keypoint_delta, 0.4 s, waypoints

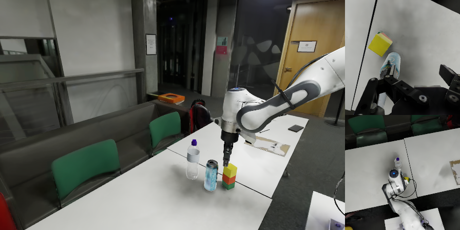R 258 506 740, 0 100 1, -33 1 -94, 88. Camera 748, 0 35 94, 100 -1 0

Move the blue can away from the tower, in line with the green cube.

R462530586481501502520499493
